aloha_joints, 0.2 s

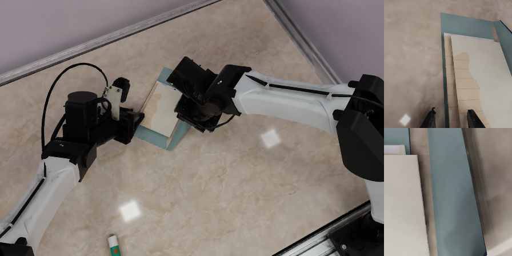R joints 31 127 96 -39 -2 83, 426 -140 34, 27 18 -95, -74 -59 -32, 28. L joints -33 150 115 -9 25 2, 500 -21 22, 32 -72 -62, -78 -57 26, 32. Camera 147 1 766, 32 -17 -93, -45 -90 1
[-0.579, 2.611, 2.009, -0.150, 0.433, 0.031, 0.33, 0.542, 2.210, 1.668, -0.684, -0.026, 1.443, 0.29]

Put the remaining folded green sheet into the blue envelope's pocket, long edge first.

[-0.579, 2.611, 2.009, -0.150, 0.433, 0.031, 0.33, 0.532, 1.981, 1.339, -0.285, 0.057, 1.474, 0.45]
